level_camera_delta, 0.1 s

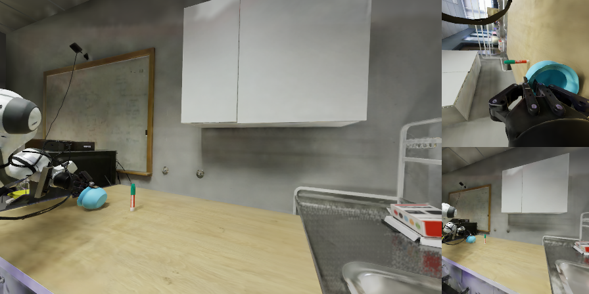R -603 232 746, 96 27 1, -27 96 0, 15. Camera 325, 0 1 100, 100 -3 0

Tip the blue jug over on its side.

R498502499500502500485
